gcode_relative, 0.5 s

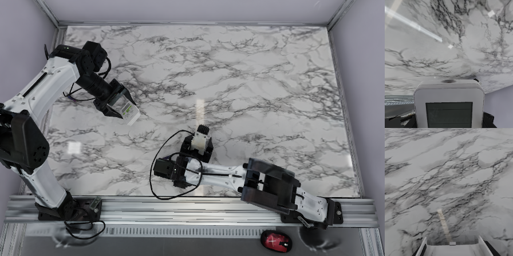R 247 -37 23, 82 -29 -49, -34 -94 -3, 54. L 319 212 115, -27 -55 -79, 72 -66 21, 55. Camera 20 -7 863, 30 0 -95, 1 -100 0

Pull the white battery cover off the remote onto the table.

T1 G91 G1 X0.0 Y-1.7 Z-4.3 A0.0 B0.2 C0.2 S50.0
T2 G91 G1 X0.5 Y-0.5 Z0.4 A0.0 B0.0 C0.1 S48.8
